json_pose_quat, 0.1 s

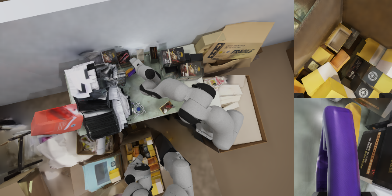R 743 -160 91, 56 -4 -83, 83 -8 56, 30. L 213 450 -22, -1 0 -100, 5 -100 0, 74. Camera 448 41 1137, 6 -7 -100, -74 -68 1
{"right": {"position": [0.743, -0.160, 0.091], "rotation": [0.213, 0.706, 0.645, 0.199], "gripper": 0.030}, "left": {"position": [0.213, 0.450, -0.022], "rotation": [0.002, -1.000, -0.026, 0.003], "gripper": 0.074}}

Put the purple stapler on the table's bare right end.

{"right": {"position": [0.685, -0.151, 0.144], "rotation": [0.150, 0.767, 0.603, 0.161], "gripper": 0.023}, "left": {"rotation": [0.002, -1.000, -0.025, 0.003]}}
